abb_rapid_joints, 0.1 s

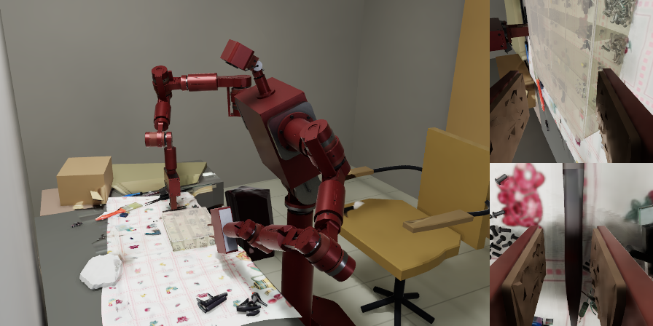R joints 20 70 -25 -93 86 64 76, 449 -262 29, 0 1 -100, -2 -100 -1, 20. L joints 8 35 21 -125 -6 2 50, 383 133 101, 13 -89 -43, -5 43 -90, 30. Base. Camera 731 1543 869, -29 -89 -34, -95 31 0
T_ROB_R: MoveAbsJ [20.3,70.4,-25.3,-93.4,85.8,63.7,76.3], vmax, fine, tool0;
T_ROB_R: g_MoveTo 19.7;
T_ROB_L: MoveAbsJ [7.7,35.0,21.0,-124.6,-5.6,2.2,50.1], vmax, fine, tool0;
T_ROB_L: g_MoveTo 29.6;
Set_base [0.0,0.0,0.0];

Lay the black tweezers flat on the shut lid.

T_ROB_R: MoveAbsJ [19.1,70.5,-25.7,-92.6,84.9,62.9,76.2], vmax, fine, tool0;
T_ROB_R: g_MoveTo 18.6;
T_ROB_L: g_MoveTo 29.8;
